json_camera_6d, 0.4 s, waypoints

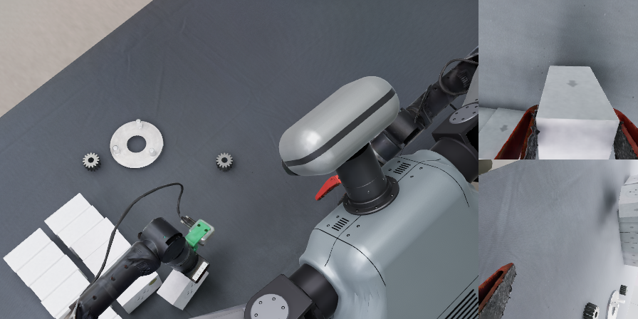R 213 94 1381, -64 69 34, -63 -21 -75, 91. L -109 236 1309, 14 37 92, 81 49 -33, 46. Camera 1390, 0 -43 -90
{"right": {"position": [0.213, 0.094, 1.381], "rotation": [0.446, 0.687, -0.574, -0.630, -0.215, -0.747], "gripper": 0.091}, "left": {"position": [-0.109, 0.236, 1.309], "rotation": [0.575, -0.786, 0.228, 0.805, 0.494, -0.327], "gripper": 0.046}}

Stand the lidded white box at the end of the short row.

{"right": {"position": [0.213, 0.094, 1.381], "rotation": [0.446, 0.687, -0.574, -0.630, -0.215, -0.747], "gripper": 0.092}, "left": {"position": [-0.150, 0.289, 1.287], "rotation": [0.710, -0.638, 0.297, 0.704, 0.639, -0.311], "gripper": 0.000}}
